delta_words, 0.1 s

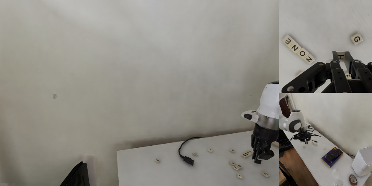R 511 451 481, -2 100 1, -33 0 -94, 17. Camera 494, 0 29 96, 100 0 0

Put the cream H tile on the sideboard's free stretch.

R left 39 up 6 near 16 tipnear 1 ccw 5 tipright 1 close 17
